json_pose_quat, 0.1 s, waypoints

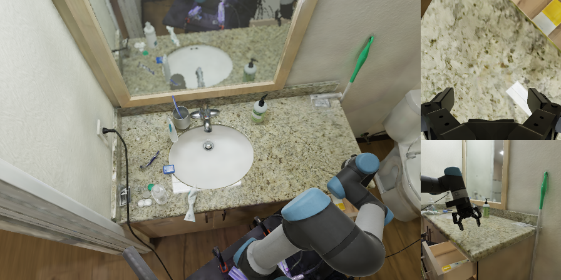R 588 151 47, 28 10 -96, -94 -18 -29, 85. Camera -154 208 1213, 29 35 -89, 77 -64 0
{"arm": {"position": [0.588, 0.151, 0.047], "rotation": [0.127, -0.764, 0.627, -0.079], "gripper": 0.085}}

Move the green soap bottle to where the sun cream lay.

{"arm": {"position": [0.600, 0.217, 0.055], "rotation": [0.163, -0.857, 0.472, -0.130]}}
